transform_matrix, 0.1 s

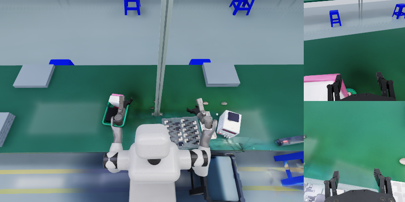R 463 -338 193, 77 20 -60, 27 -96 2, 72. L 573 219 189, 95 -16 -26, -16 -99 2, 72. Camera -151 25 1402, 49 -2 -87, -2 -100 1
right matrix: 0.575 0.266 0.774 0.463 0.176 -0.964 0.200 -0.338 0.799 0.021 -0.601 0.193; gripper: 0.072
left matrix: 0.259 -0.161 0.952 0.573 -0.022 -0.987 -0.161 0.219 0.966 0.021 -0.259 0.189; gripper: 0.072

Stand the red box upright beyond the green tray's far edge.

left matrix: 0.316 -0.145 0.938 0.565 -0.022 -0.989 -0.145 0.221 0.949 0.025 -0.315 0.184; gripper: 0.032
